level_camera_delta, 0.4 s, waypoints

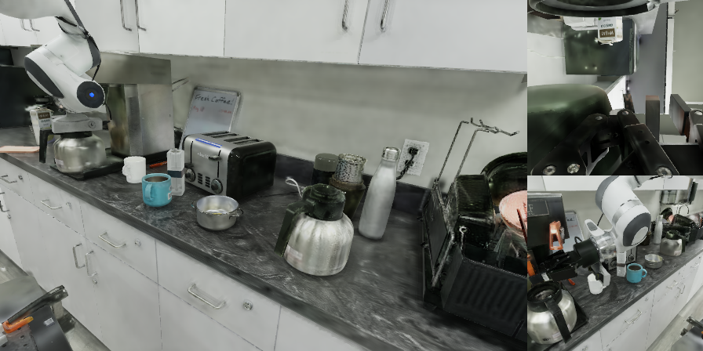R -712 133 930, -76 17 63, -64 0 -77, 39. Camera 396, 3 34 94, 100 -9 0

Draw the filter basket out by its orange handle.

R501499500500500500499
